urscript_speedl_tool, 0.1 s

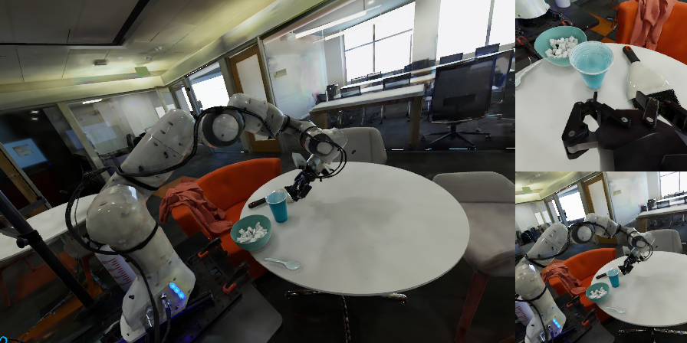R 52 472 772, -70 71 5, 4 -3 100, 88. Camera 550, -10 37 92, 97 25 0

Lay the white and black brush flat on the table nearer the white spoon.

speedl(in_tool([0.110, 0.168, 0.058, 0.19, -0.39, -0.25]), a=5)
rq_move(92)
